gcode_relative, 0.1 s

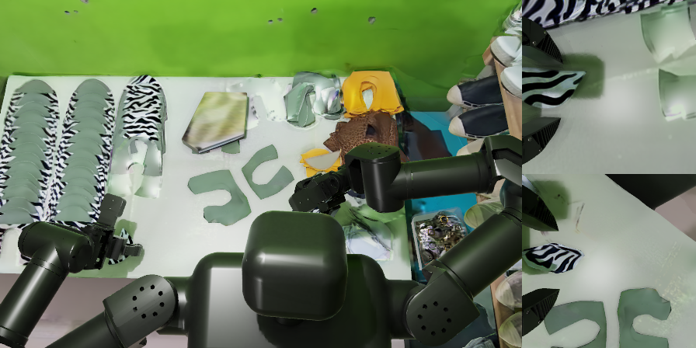R 260 -67 89, -9 31 -95, 87 48 8, 72. L 170 427 4, 17 -5 -98, -28 -96 0, 68. Camera -24 45 1207, 32 1 -95, 1 -100 0

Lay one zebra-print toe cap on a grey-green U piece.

T1 G91 G1 X0.0 Y0.0 Z0.0 A0.0 B0.0 C0.0 S73.3
T2 G91 G1 X0.0 Y0.0 Z0.0 A0.0 B0.0 C0.0 S67.0
